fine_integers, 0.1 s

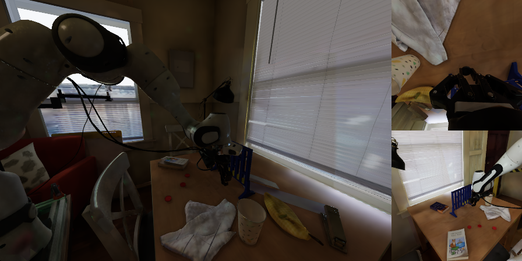R 651 -259 68, 11 -7 -99, 55 83 0, 31. Camera 196 -511 453, 69 69 -24, 71 -71 0
65074,-25886,6810,8670,28884,-556,3095

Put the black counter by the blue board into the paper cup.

60900,-30548,12800,8576,29497,-229,18
